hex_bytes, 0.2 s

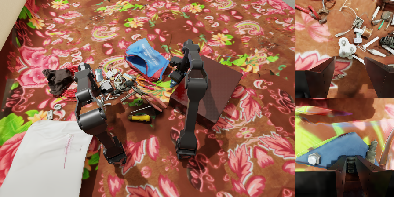R 182 817 625, -14 98 12, 61 -1 79, 13. L -290 775 435, -7 99 11, 85 -1 53, 48. Camera 844, -2 87 49, 100 2 0

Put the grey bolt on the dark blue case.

800800800800800800B3B8177FB88D7F88077FE6FB
